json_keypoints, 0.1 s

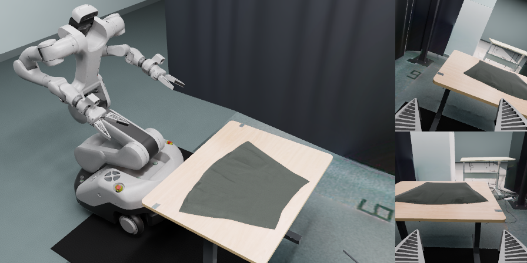R 215 -255 164, 94 1 -35, 0 -100 -2, 119. L 221 245 180, 95 -3 -32, 8 -94 33, 118. Base. Camera 1345 -1392 1227, -43 71 -56, 86 52 0
{"right": {"points": [102.3, -255.6, 206.1, 214.7, -185.3, 165.4, 214.5, -324.3, 162.6]}, "left": {"points": [107.6, 248.9, 219.0, 226.8, 180.1, 203.0, 215.4, 310.1, 157.2]}, "base": [0.0, 0.0, 0.000]}

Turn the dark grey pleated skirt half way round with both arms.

{"right": {"points": [102.2, -255.6, 205.8, 214.6, -185.3, 165.1, 214.5, -324.3, 162.2]}, "left": {"points": [107.6, 248.9, 218.9, 226.7, 180.1, 202.9, 215.3, 310.1, 157.1]}, "base": [9.5, -1.7, 0.000]}
